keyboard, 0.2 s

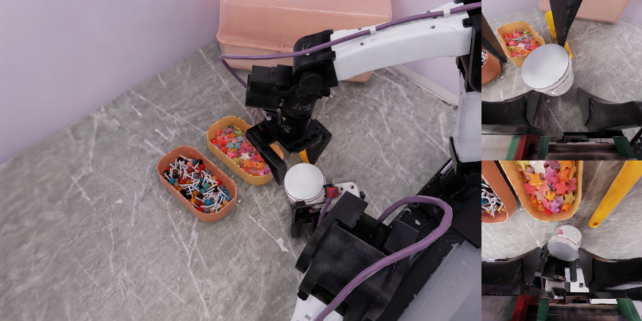R 109 654 449, -9 100 0, 80 7 60, 85. L 156 724 404, -19 19 96, 98 1 19, 85. Camera 742, 0 81 58, 100 0 0

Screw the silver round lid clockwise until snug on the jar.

R> f6 s1 L> d1 s1
